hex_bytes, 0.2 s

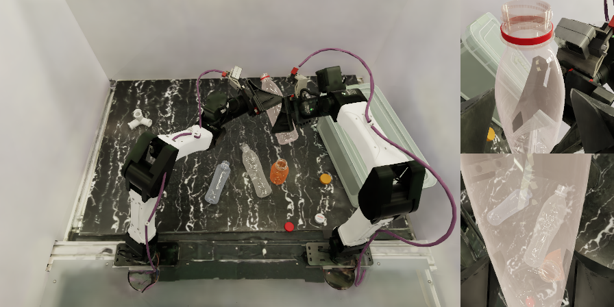R 141 716 517, -76 58 27, 61 51 61, 61. L 127 665 576, 89 -19 42, 7 -85 -52, 81. Camera 944, -2 86 50, 100 2 0

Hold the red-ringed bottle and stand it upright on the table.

8008008008008008005F78057FD8028098047FE32C
